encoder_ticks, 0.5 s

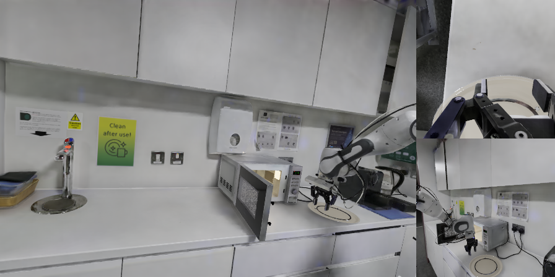R joints -4 -3 -13 -137 -6 138 77, 483 -159 70, 6 -9 -99, 100 0 6, 59. Camera -113 967 491, 86 -51 -10, -50 -86 11
2005,2011,1897,492,1985,3618,2922,59

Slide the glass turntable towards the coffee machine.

2011,2063,1899,542,2058,3568,2893,59
